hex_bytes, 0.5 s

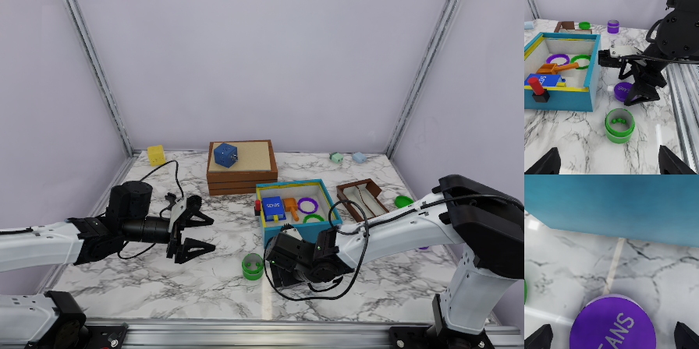R 90 635 361, -14 86 49, 96 0 26, 89. L -119 497 366, 92 35 17, 19 -3 -98, 77. Camera 658, 1 64 76, 100 -1 0

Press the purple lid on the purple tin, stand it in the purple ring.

7FA7FF7FC7FA7FD7FC0CA8008008008008008002F6
